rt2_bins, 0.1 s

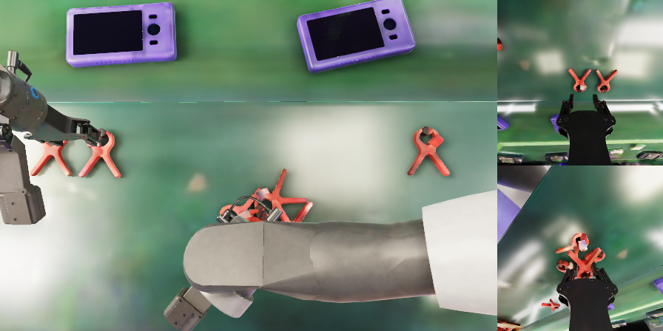R 296 3 56, 10 -1 -99, 63 78 5, 34. L 444 275 97, -2 1 -100, 0 100 1, 48. Camera 301 -3 696, 17 1 -99, 0 -100 -1

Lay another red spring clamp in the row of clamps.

0 131 122 137 128 130 141 190 128 128 128 128 128 128 84
